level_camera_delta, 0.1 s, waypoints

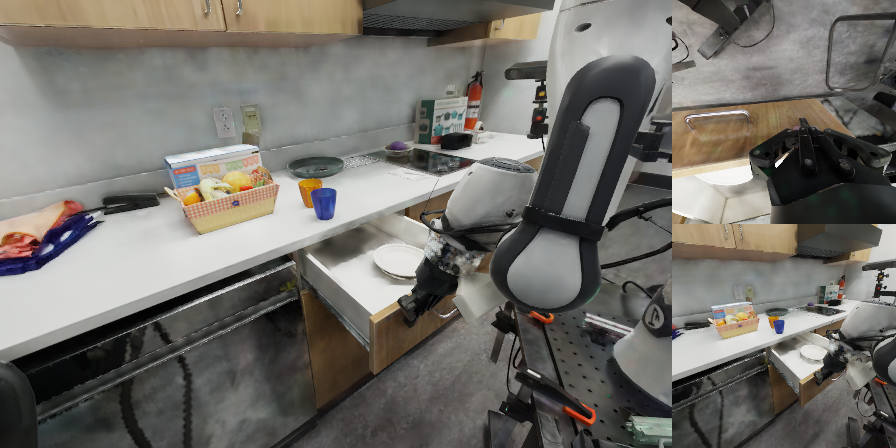R 124 444 419, -30 95 11, -81 -18 -56, 0. Camera 573, -3 46 89, 100 6 0

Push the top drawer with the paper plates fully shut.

R466499548500500500500
